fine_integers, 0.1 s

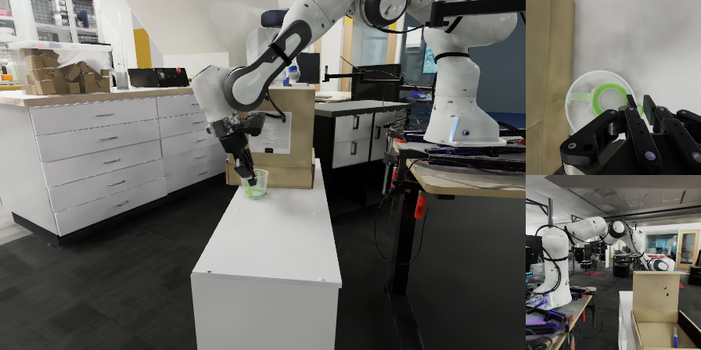R 586 216 67, -36 -19 -92, -10 98 -16, 17. Camera 366 1119 388, 19 -93 -31, -98 -20 0
58589,21558,6704,942,-27553,2530,1702

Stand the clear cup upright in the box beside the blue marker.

58542,23118,11241,956,-27521,2422,8
